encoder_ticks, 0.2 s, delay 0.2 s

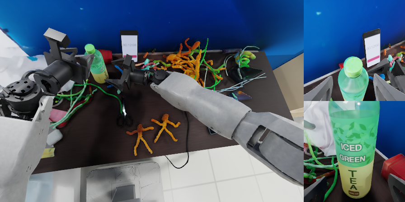R joints -35 -32 72 65 -47 23 33, 595 -4 76, 33 93 -16, 94 -34 -2, 84. L joints -6 10 -14 -108 3 32 12, 581 63 214, 82 -43 -38, -46 -89 0, 55. Camera 272 -61 626, 31 -16 -94, -13 -98 13
1654,1681,2862,2786,1513,2306,2426,84,1982,2158,1893,814,2085,2417,2190,55

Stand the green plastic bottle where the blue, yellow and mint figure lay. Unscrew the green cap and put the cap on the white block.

1641,1720,2868,2755,1526,2301,2418,86,2006,2145,1885,852,2080,2398,2183,56
